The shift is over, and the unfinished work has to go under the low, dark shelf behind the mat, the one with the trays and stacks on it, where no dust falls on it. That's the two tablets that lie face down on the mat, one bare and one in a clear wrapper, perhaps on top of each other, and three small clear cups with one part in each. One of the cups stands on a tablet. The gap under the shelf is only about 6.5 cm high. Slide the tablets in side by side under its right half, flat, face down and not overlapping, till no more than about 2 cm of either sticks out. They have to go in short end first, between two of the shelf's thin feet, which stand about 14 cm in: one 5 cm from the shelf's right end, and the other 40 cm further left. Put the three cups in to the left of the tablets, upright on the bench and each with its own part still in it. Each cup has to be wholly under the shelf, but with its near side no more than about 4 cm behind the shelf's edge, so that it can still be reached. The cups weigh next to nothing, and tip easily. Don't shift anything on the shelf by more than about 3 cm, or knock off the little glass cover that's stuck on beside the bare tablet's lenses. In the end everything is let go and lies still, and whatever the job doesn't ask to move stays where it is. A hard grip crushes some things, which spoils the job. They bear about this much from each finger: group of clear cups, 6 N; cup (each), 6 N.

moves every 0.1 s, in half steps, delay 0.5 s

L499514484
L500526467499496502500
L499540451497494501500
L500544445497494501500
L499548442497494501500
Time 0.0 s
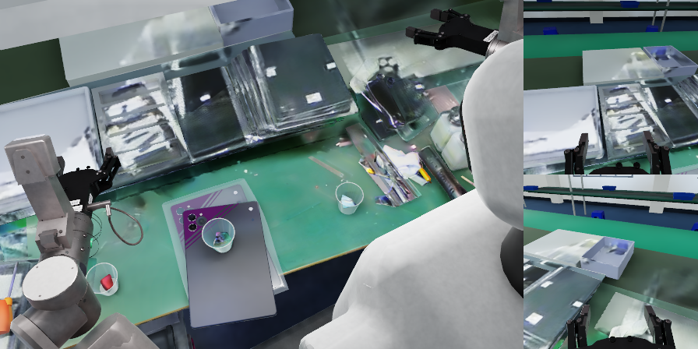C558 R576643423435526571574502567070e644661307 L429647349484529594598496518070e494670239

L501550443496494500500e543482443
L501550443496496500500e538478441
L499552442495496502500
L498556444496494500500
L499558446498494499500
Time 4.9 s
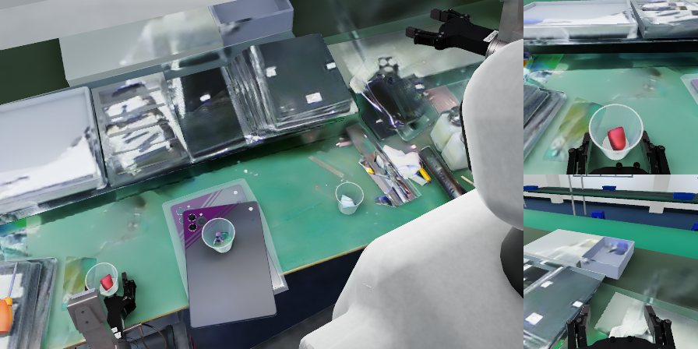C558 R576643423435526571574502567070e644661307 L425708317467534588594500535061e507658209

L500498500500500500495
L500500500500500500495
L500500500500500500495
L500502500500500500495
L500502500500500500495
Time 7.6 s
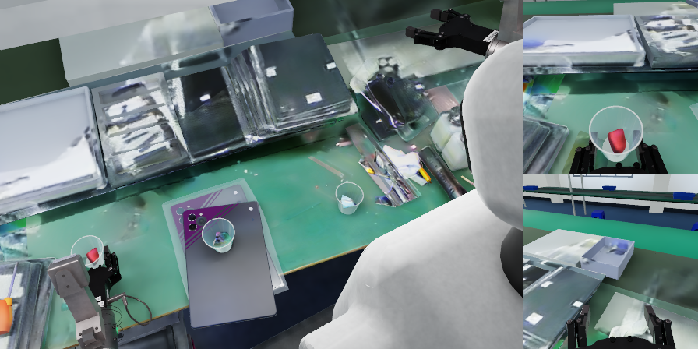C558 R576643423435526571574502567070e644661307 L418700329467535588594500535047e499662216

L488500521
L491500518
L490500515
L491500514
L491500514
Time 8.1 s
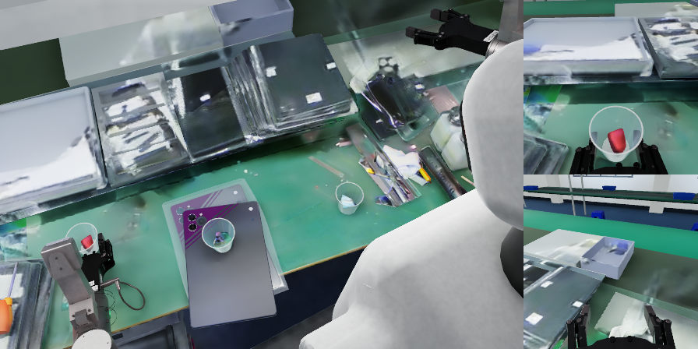C558 R576643423435526571574502567070e644661307 L414700336467534588594500535047e495664221

L493500514
L495500511
L497502505
hold
hold
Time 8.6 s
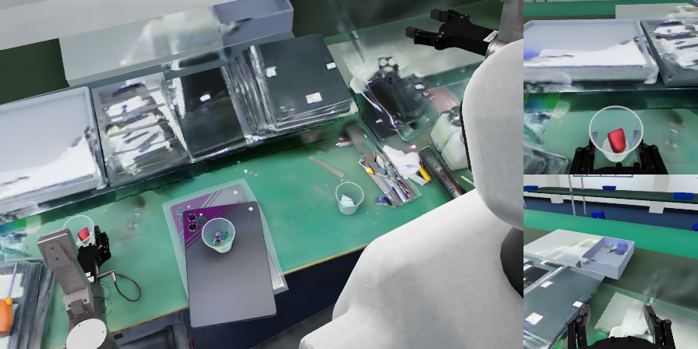C558 R576643423435526571574502567070e644661307 L412700339467534588594500535047e492665223

hold
hold
hold
hold
L489508504
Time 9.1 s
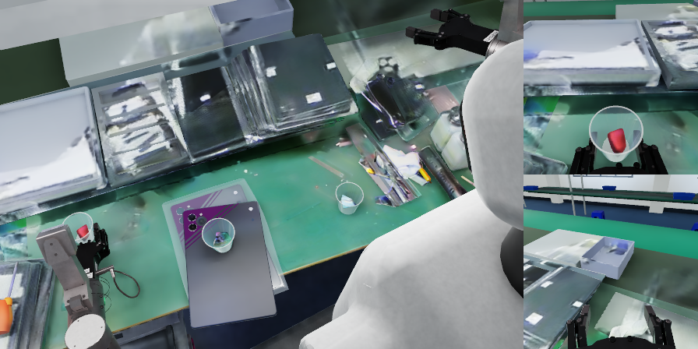C558 R576643423435526571574502567070e644661307 L411700340467534588594500535047e491665225

L479518506
L471526510
L464530514
L463520526
L462510537
L464502547
L463500549
L466500548
L467498544
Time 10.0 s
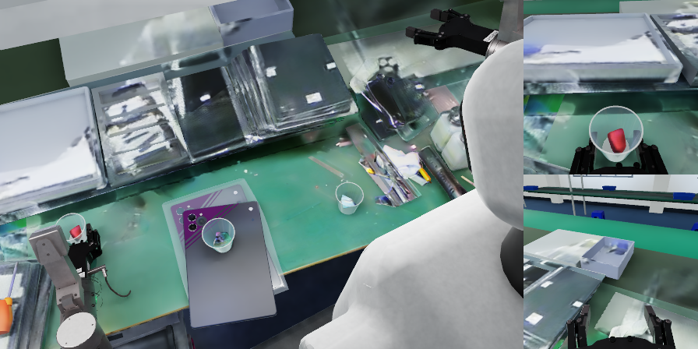C558 R576643423435526571574502567070e644661307 L404706343467535588593500536047e486666231

L479500530
L482500524
L485502522
L485498522
L487498518
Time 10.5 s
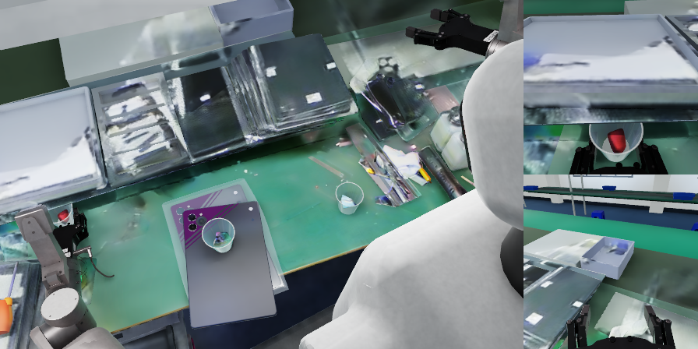C558 R576643423435526571574502567070e644661307 L395707354467535588593500535047e478666241

L490500515
L495500511
L496502509
L496504509
L495506511
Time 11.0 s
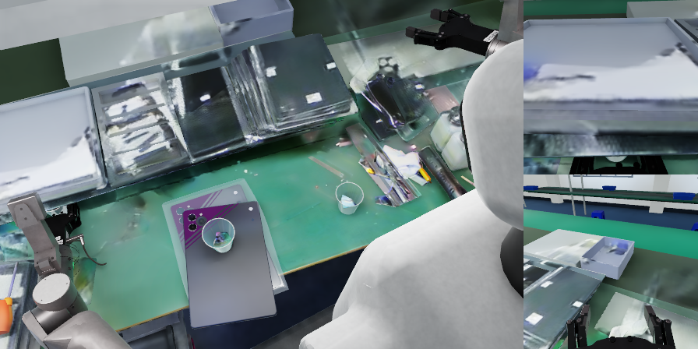C558 R576643423435526571574502567070e644661307 L391707359467534588594500535047e474666247

L495506511
L497504505500502500516
L501502503500502500516
L500500500500500500511
hold
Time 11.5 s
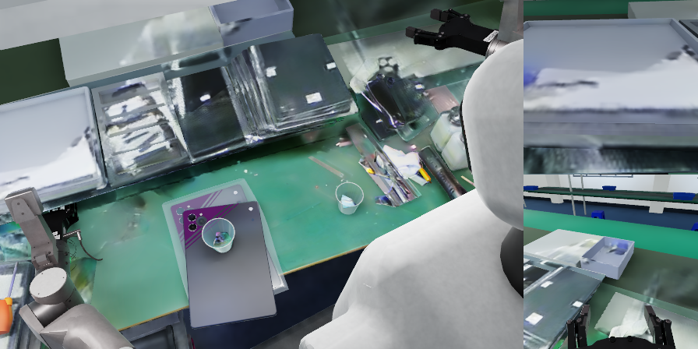C558 R576643423435526571574502567070e644661307 L389707361467534588593500535047e472665250

hold
hold
hold
hold
hold
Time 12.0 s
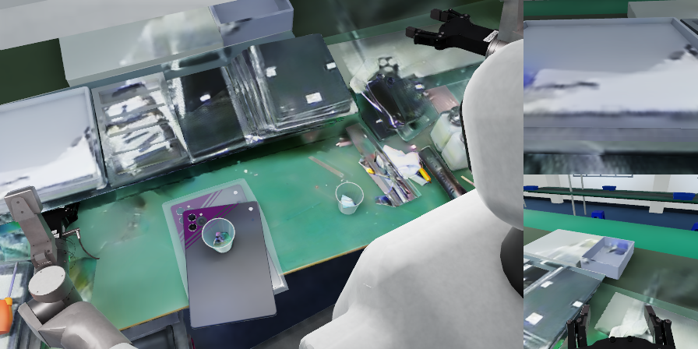C558 R576643423435526571574502567070e644661307 L389708362467534588594501535062e472665250

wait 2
L508500479
L515498460
L523500442
L527498435
L540492441500502500500
L552488452501504498500
L562484463501506498500
L563482466
L566482470500504500500
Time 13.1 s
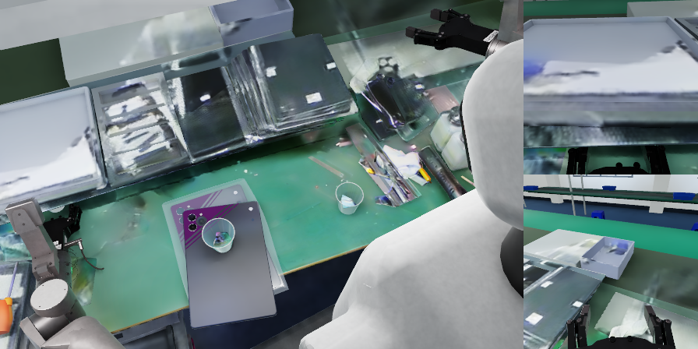C558 R576643423435526571574502567070e644661307 L393706353467534588594500535062e476666243

L567486472500506500500
L567490472498506499500
L569492473498506499500
L569494476500506500500
L569496476500506500500
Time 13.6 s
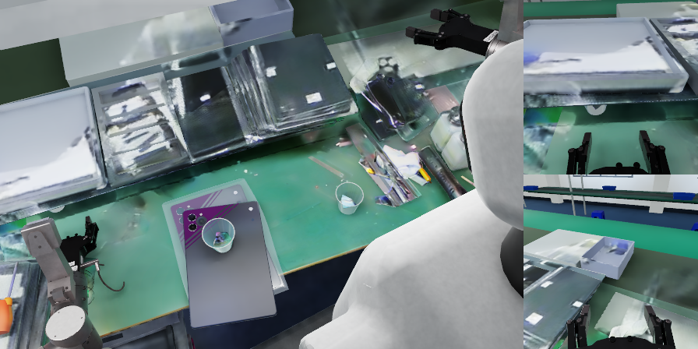C558 R576643423435526571574502567070e644661307 L407702344470534589595500532062e486666229

L569494476501506498500
L571494477501508498500
L571494477500508500500
L573496478500508500500e548480470
L573496478500506500500e548478470
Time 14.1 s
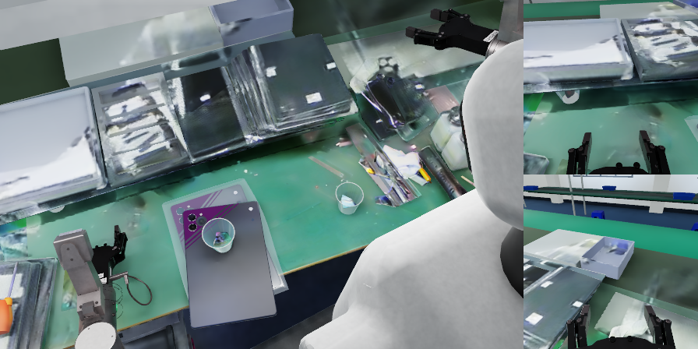C558 R576643423435526571574502567070e644661307 L423700338474534590596500527062e496663219

L571494477501506498500
L571494477499506497500
L571494477498506499500
L571494477500506500500
L571494477500508500500
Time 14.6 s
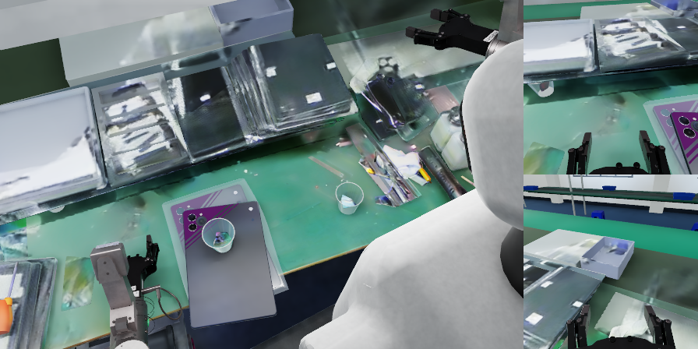C558 R576643423435526571574502567070e644661307 L440698332480534592598501521062e506658210

L571496477501508498500
L571494477501506498500
L566496479498506499500e509456464
L556496481e497458465
L549496486501506498500
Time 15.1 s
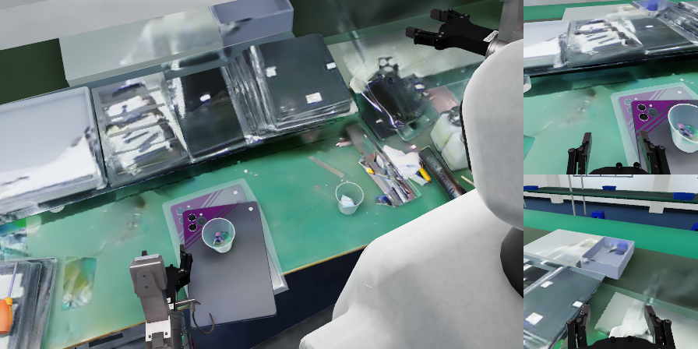C558 R576643423435526571574502567070e644661307 L457696327485534593599501516062e515650202

L531498491
L523500493498504499505
L523498493500502500505
L523498493e492482485
L519498494500502500500e487484485
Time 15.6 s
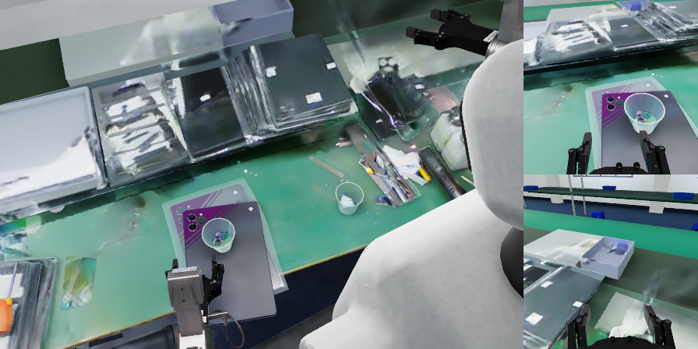C558 R576643423435526571574502567070e644661307 L471694322489534593599500512062e518642196

L521498494
L518498495
L517500497
L515498496501502498500
L511498496e490492493
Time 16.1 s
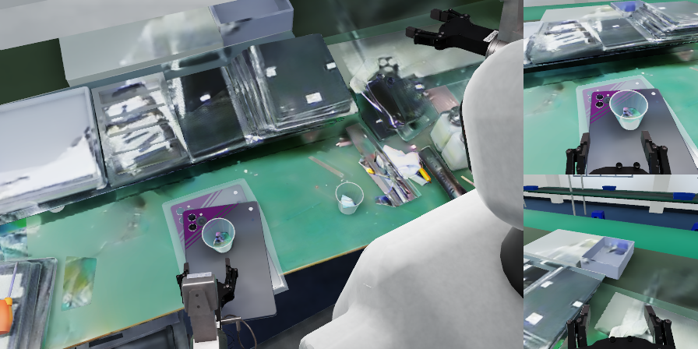C558 R576643423435526571574502567070e644661307 L476694320490534593599500510067e519638193

L507500499
L504500500
hold
hold
hold
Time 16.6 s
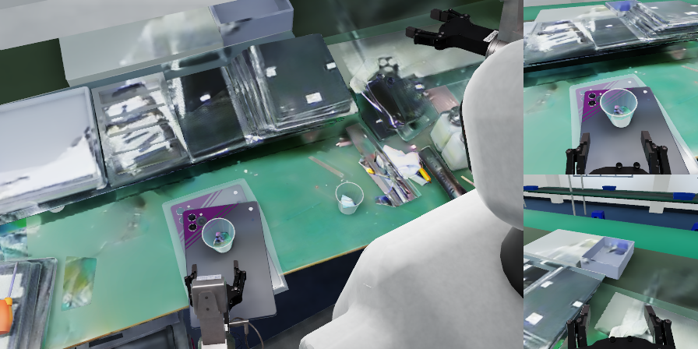C558 R576643423435526571574502567070e644661307 L479694319491534594600500509067e519636192

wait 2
L504516515
L506530529
L504538546
L502538555
L500528560
L496518558
L496508540
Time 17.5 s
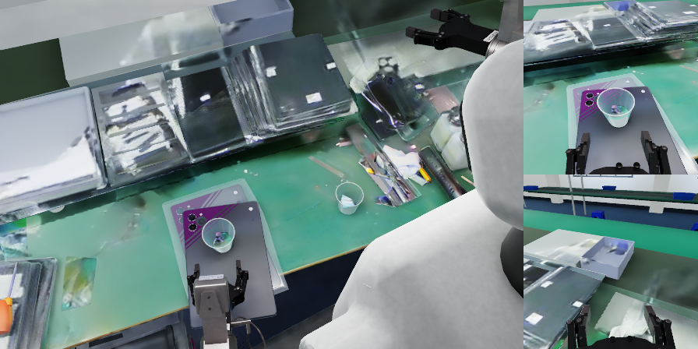C558 R576643423435526571574502567070e644661307 L480696322492534594600500508067e517639193

L496504531e481522517
L497506530e479520516
L498502521500502500495
L500500509500500500495
L499502502500500500495
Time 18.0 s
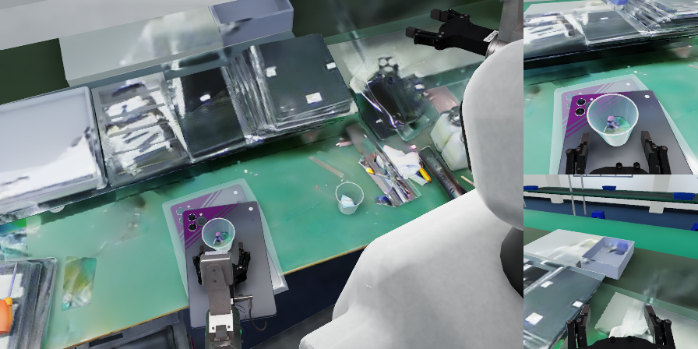C558 R576643423435526571574502567070e644661307 L480703334492534594600500509067e515649201

L499502502500500500495
L499500502500500500495
L499500502500500500495
L500500500500500500495
L500500500500500500495
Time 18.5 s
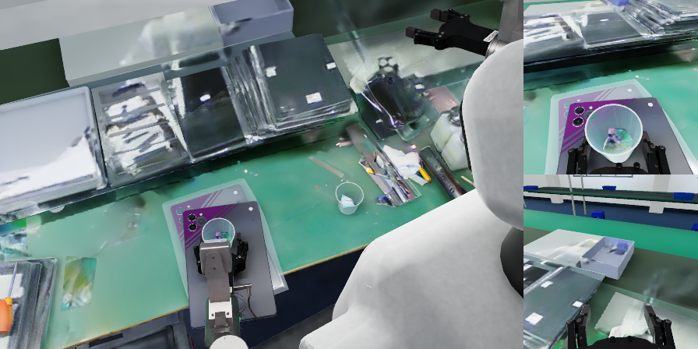C558 R576643423435526571574502567070e644661307 L480703338492534594600500509062e512652204

L500500500500500500495
L500500500500500500495
L500500500500500500495
L500500500500500500495
L500500500500500500495
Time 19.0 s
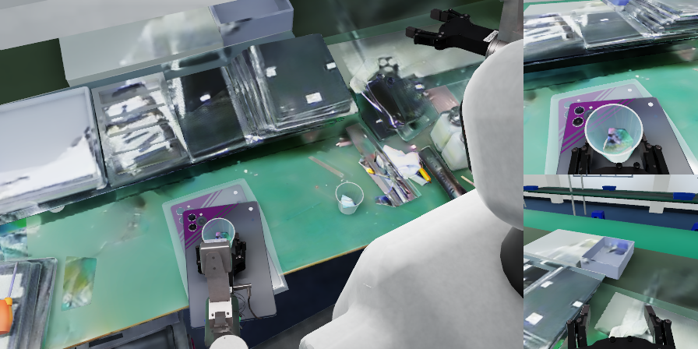C558 R576643423435526571574502567070e644661307 L480703338492534594600500509053e512652204

L500500500500500500495
L500492500500500500509
L500484500
L500466500
L501456498
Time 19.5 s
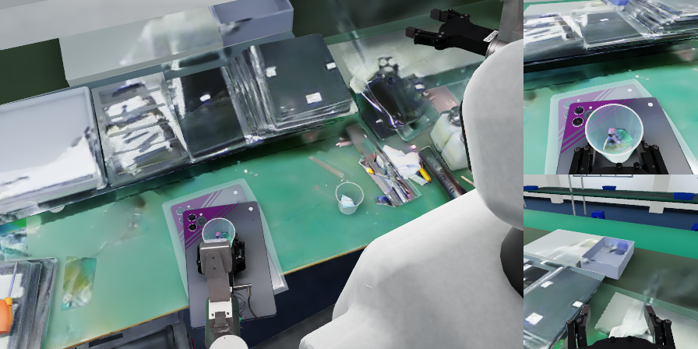C558 R576643423435526571574502567070e644661307 L480703338492534594600500509049e512652204

L500468500
L501488498
hold
hold
hold
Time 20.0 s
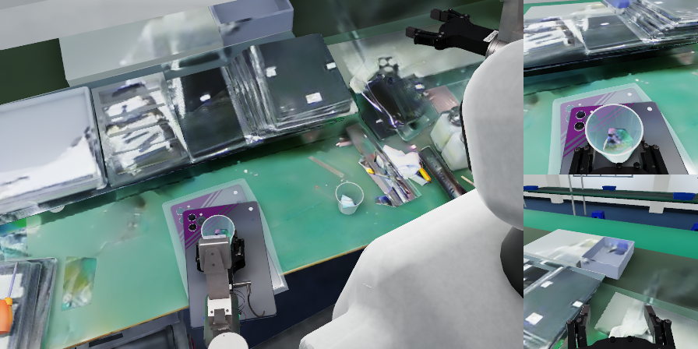C558 R576643423435526571574502567070e644661307 L479698338492534594600500509049e513652203

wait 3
L480502504500498500500
L459502507500494500500
L438504510499492502500
L430504511499490502500
L426504511499490502500
L428504512500490500500
L427504513502490501500
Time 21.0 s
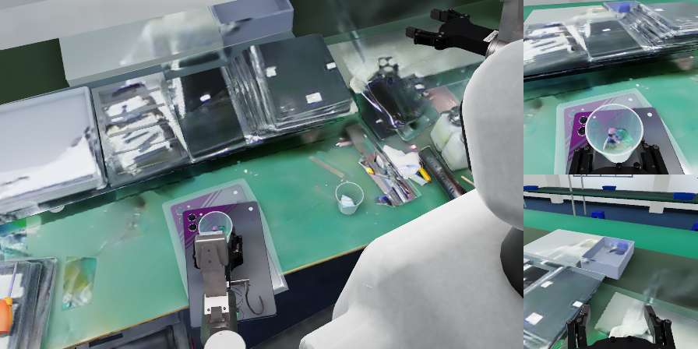C558 R576643423435526571574502567070e644661307 L476697338490534594599499510049e512652203

L427504513501490503500
L426504511499490502500
L428502512500490500500
L427502513500490500500
L427504513500490500500
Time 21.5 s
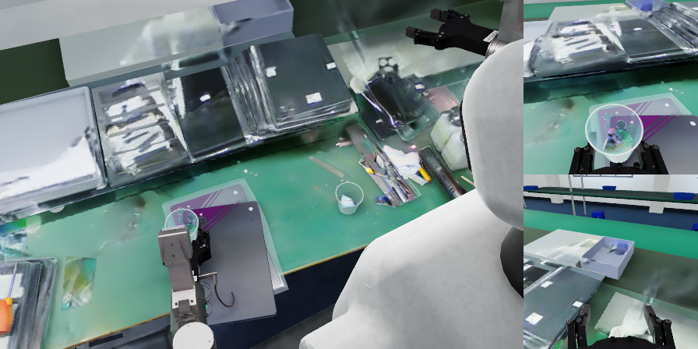C558 R576643423435526571574502567070e644661307 L459698341483534592598499519049e508657208

L426502511502490501500
L426504511502490501500
L428506512499490502500
L429506512499492502500
L437514512500494500500
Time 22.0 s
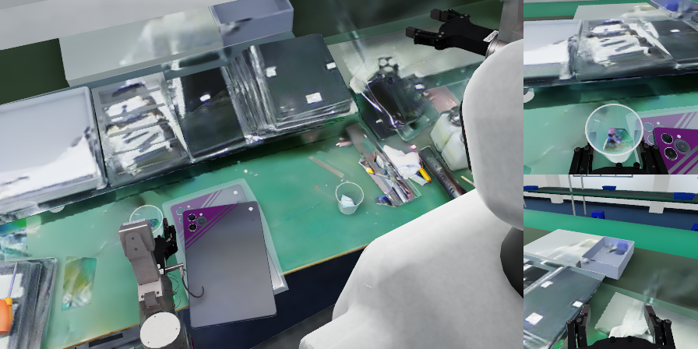C558 R576643423435526571574502567070e644661307 L441699343475535590596500527049e502662215

L444522511
L454526518
L459526525e480512541
L468516542e480514550
L474508554
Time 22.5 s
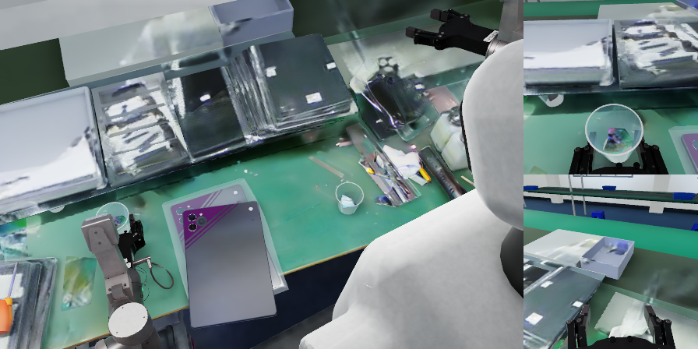C558 R576643423435526571574502567070e644661307 L425701345468535588594500534049e496665223

L477500562
L479502557
L485500540
L489502532
L488502530
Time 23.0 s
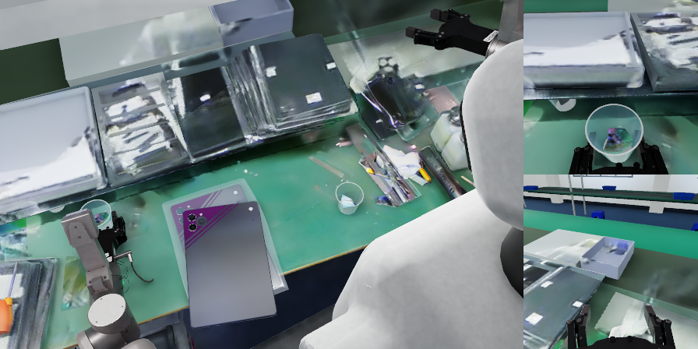C558 R576643423435526571574502567070e644661307 L416706353468535588594500534049e489668232

L491500529
L491500522
L493502519
L496502513
L498504513
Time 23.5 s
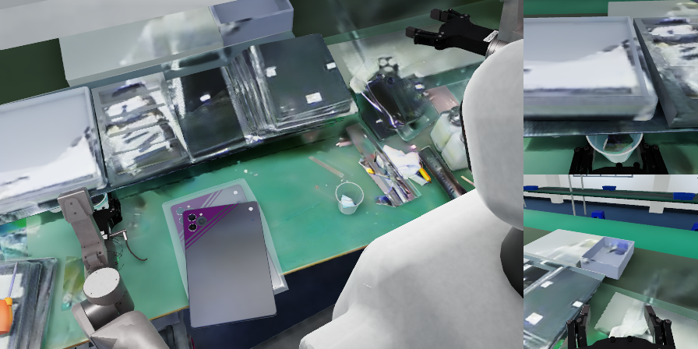C558 R576643423435526571574502567070e644661307 L412707362468534588594500534049e485669241

L498506513
L497506514
L497504516
L497504512
L499502506500498500516
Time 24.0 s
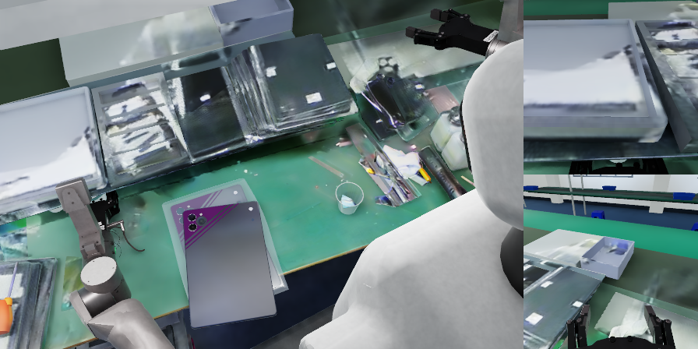C558 R576643423435526571574502567070e644661307 L410707366468535588594500534049e483669246

L503502504500498500516
L504502502500500500511
hold
hold
hold
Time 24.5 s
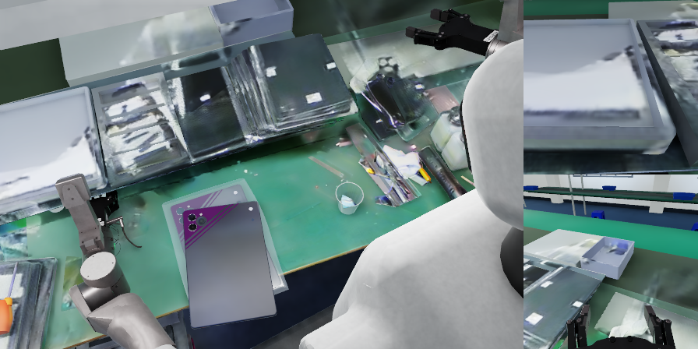C558 R576643423435526571574502567070e644661307 L409708368468534588594500535054e482669248

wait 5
L507498481
L514496462
L521496443
L524494436
L531486437500502500500
L537478442
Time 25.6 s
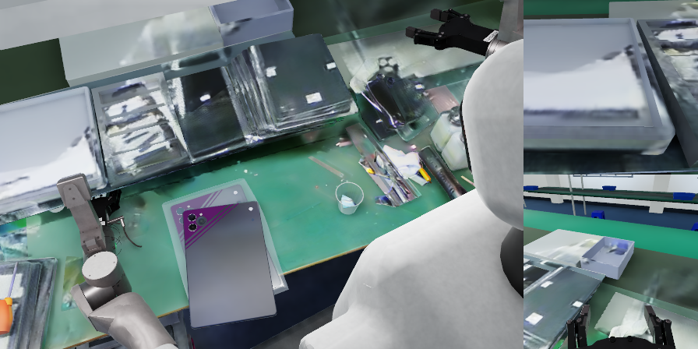C558 R576643423435526571574502567070e644661307 L410708368468534588594500534065e484669246

L546476451500506500500
L553478459500510500500
L562484472500516500500
L566488483500518500500
L570494494500520500500
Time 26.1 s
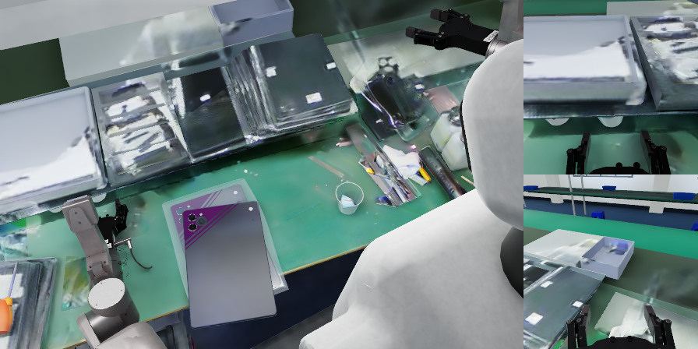C558 R576643423435526571574502567070e644661307 L417705354469534589594500534065e489668233

L572496499500522500500
L571496501500522500500
L571496501499522502500
L572496502499524502500
L572496502500524500500
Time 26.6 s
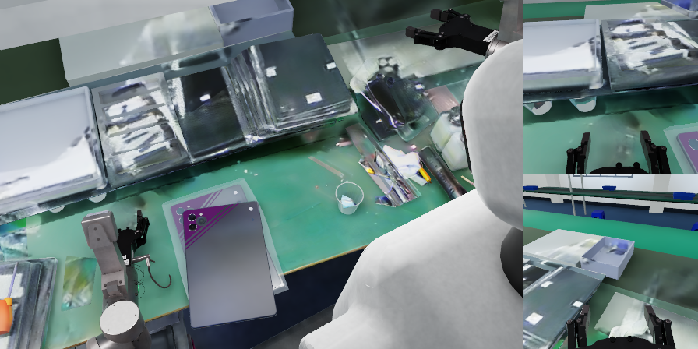C558 R576643423435526571574502567070e644661307 L433702348481534592598500521065e494665222

L571496501500522500500e503494490
L572496502500522500500e503496490
L572494502500524500500
L572496502500524500500
L571496501500524500500
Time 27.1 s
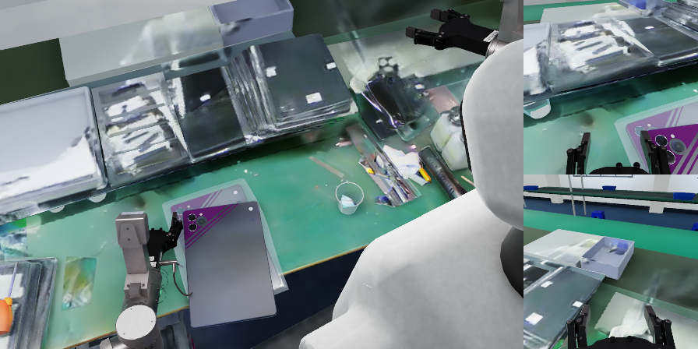C558 R576643423435526571574502567070e644661307 L451701349499534594600500501065e493662217

L572496502500524500500
L571496501500524500500
L571494501500524500500
L570494503502524501500
L572492504502524501500
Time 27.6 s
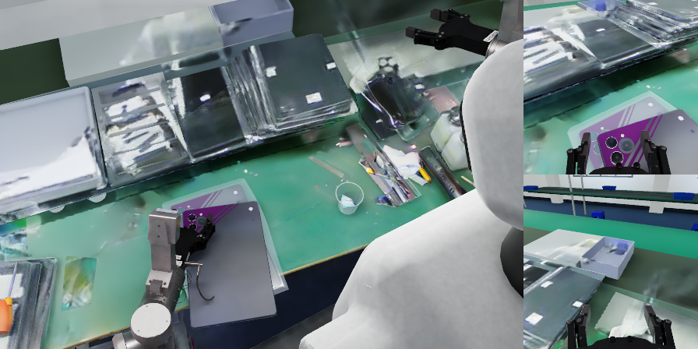C558 R576643423435526571574502567070e644661307 L469700349518534592598500481065e492661215

L572494504500522500500
L570492503501522503500
L570494503502524501500
L572494504500524500500
L570496503500524500500
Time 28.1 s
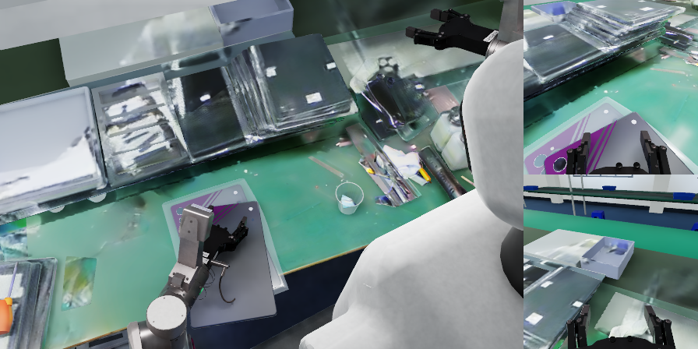C558 R576643423435526571574502567070e644661307 L487700349537534586592499461065e489660216

L570494503500524500500
L570494503502522501500e500512522
L570494503502522501500e501512525
L565494503501520498500
L553494506500516500500
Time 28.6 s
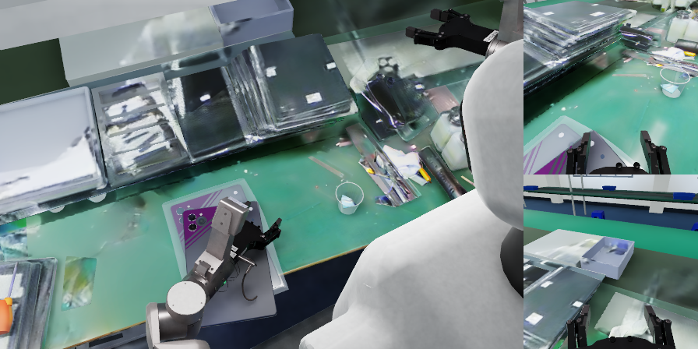C558 R576643423435526571574502567070e644661307 L505699349554534577582499443065e487661219

L543496503500514500500
L525496503500508500500
L519498502500506500500
L521498503500506500500
L521498502500506500500
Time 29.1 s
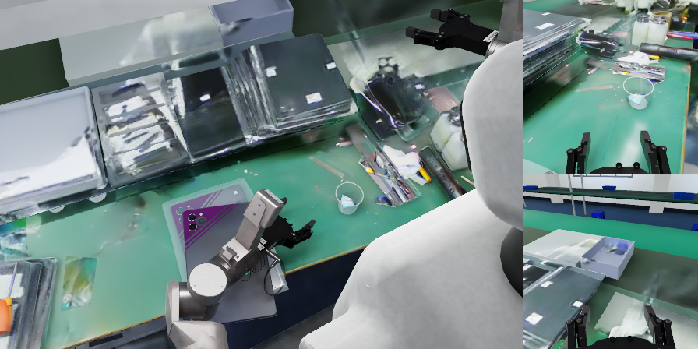C558 R576643423435526571574502567070e644661307 L521699349567534566571500429065e486664224

L517498502500506500500
L515498501
L514498503500504500500
L514498503
L513498504500504500500
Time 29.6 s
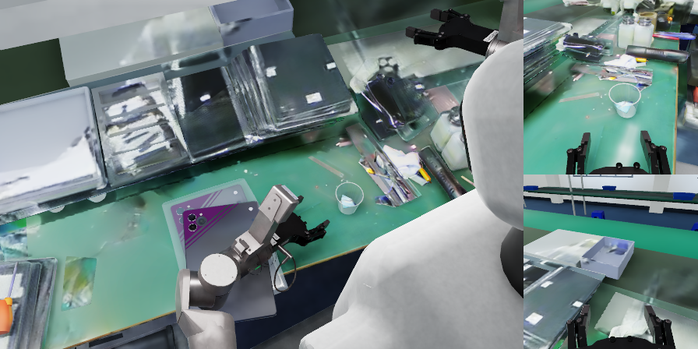C558 R576643423435526571574502567070e644661307 L527698350571534562566500425065e485665226

L510498503
L504498502
hold
hold
hold
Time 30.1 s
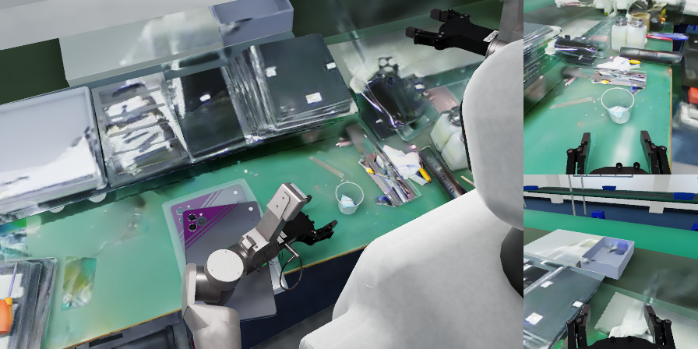C558 R576643423435526571574502567070e644661307 L531698350573534559563500422065e485665228

L514514509
L528528516
L541536522
L546536529
L548528534
L546518533
L531508524
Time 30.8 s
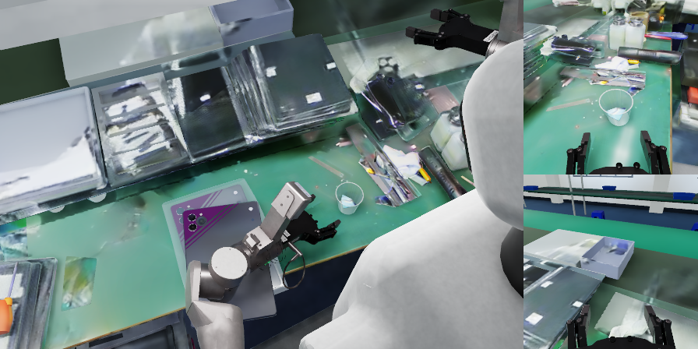C558 R576643423435526571574502567070e644661307 L534701351573535559563500422065e487667231

L523504518
L520506519
L514504513500500500495
L504500506500500500495
L499500502500500500495
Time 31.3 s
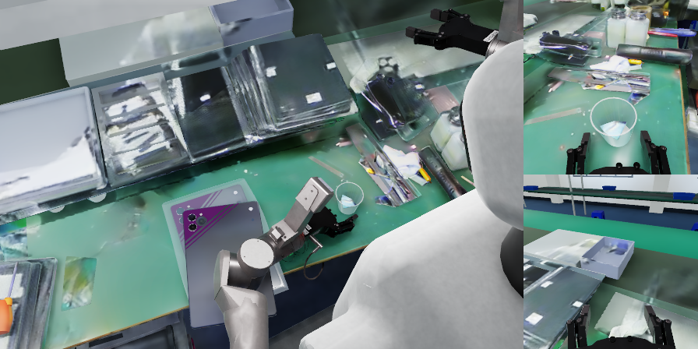C558 R576643423435526571574502567070e644661307 L545707358574534558562500422065e492669237

L499500502500500500495
L500500500500500500495
L500500500500500500495
L500500500500500500495
L500500500500500500495
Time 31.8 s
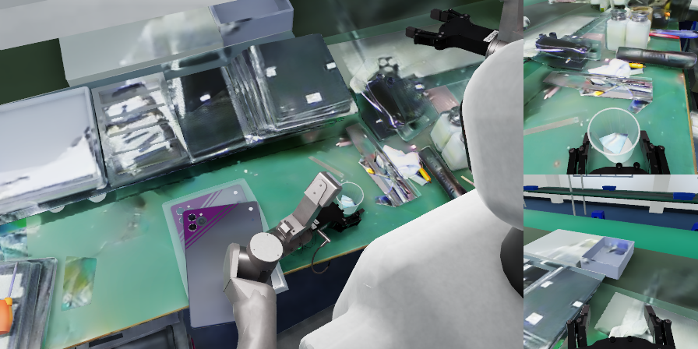C558 R576643423435526571574502567070e644661307 L547707360574534558562500422060e494670240

L500500500500500500495
L500500500500500500495
L500500500500500500495
L500500500500500500495
L500500500500500500495
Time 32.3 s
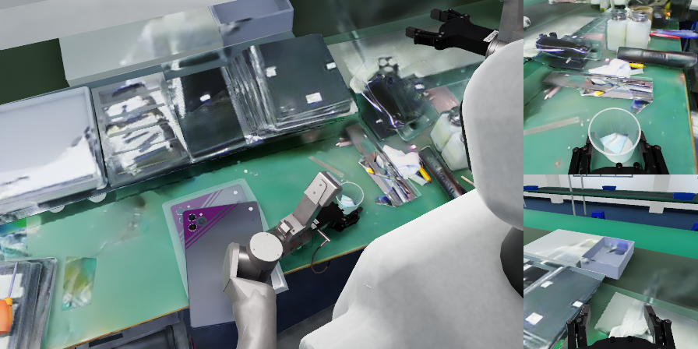C558 R576643423435526571574502567070e644661307 L547707360573534558562500422051e493670240

L500500500500500500495
L500492500500500500509
L500484500
L500468500
L499456497
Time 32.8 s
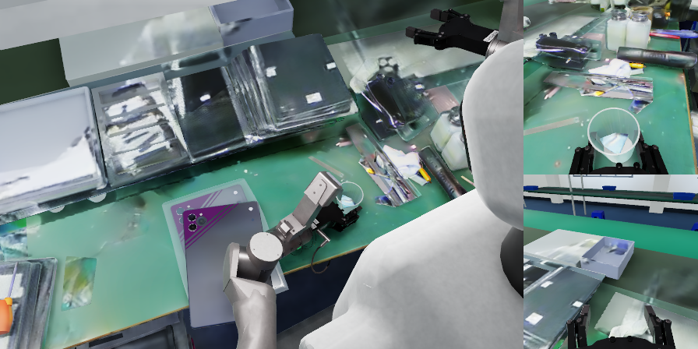C558 R576643423435526571574502567070e644661307 L547707360573534558562500422048e493670240

L498468499
L498488499
hold
hold
hold
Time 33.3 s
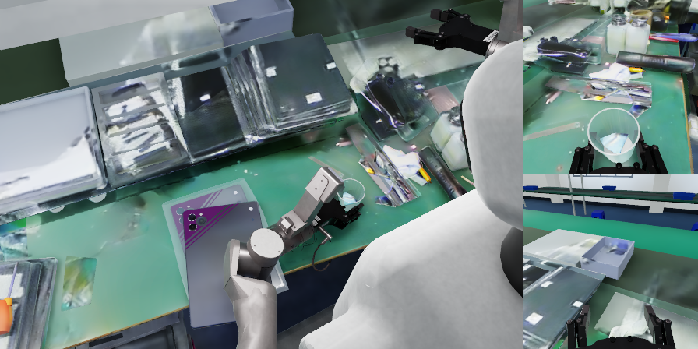C558 R576643423435526571574502567070e644661307 L547702360573535558562500422048e493670240

hold
hold
hold
R486512487500492500495 L479500498500494500500
R472524475499486497495 L457500497500486500500
R463538466497480496495 L436502495500478500500
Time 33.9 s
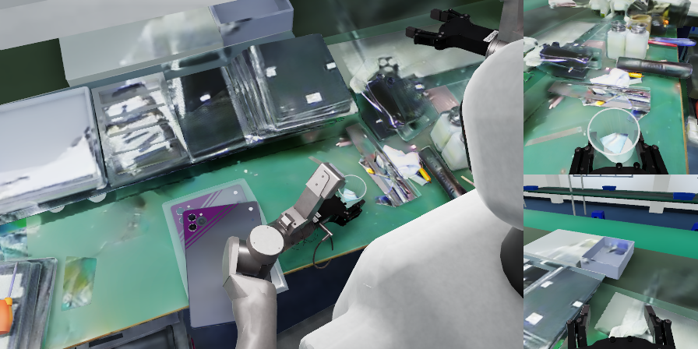C558 R576643423435526571574502567070e645661307 L547701360573534558562500422048e493670238

R457540461499478497495 L429500495500476500500
R457546459497478496495 L427500494500476500500
R457546457497476496495 L427500496500476500500
R457544457498476495495 L427500494500476500500
R457546457498476495495 L427500494502474501500
R460544454499476497495 L427500494502474501500
R464544451499478497495 L427500494500474500500
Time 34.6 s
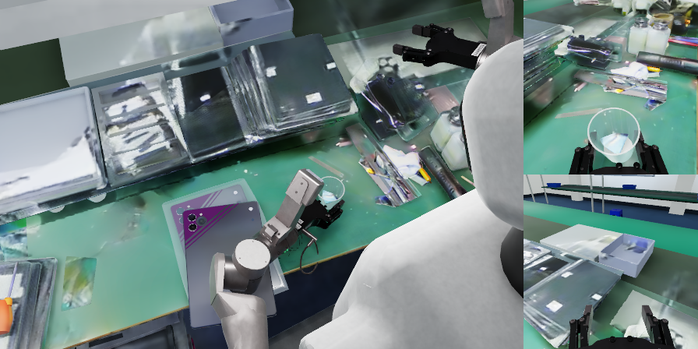C558 R566650414424527559562501579062e647659306 L533700360563534570575500433048e494668231

R468542447497480496495 L427500496500474500500
R470540443497478496495 L427500494500474500500
R475540441499480497495 L427500494500474500500
R480540441499482497495 L427498496500474500500
R482538436497482496495 L428498496500474500500
